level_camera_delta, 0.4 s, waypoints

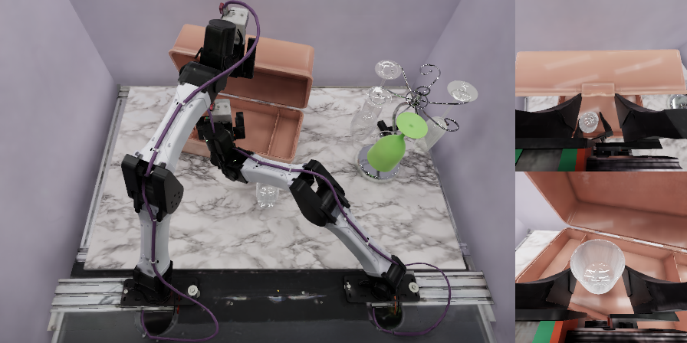R -102 825 663, -6 11 99, 100 -2 6, 86. L -46 626 711, 22 38 90, 97 0 -24, 69. Camera 955, 1 87 50, 100 -2 0

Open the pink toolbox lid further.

R499491490501500501501 L500500500500500500459
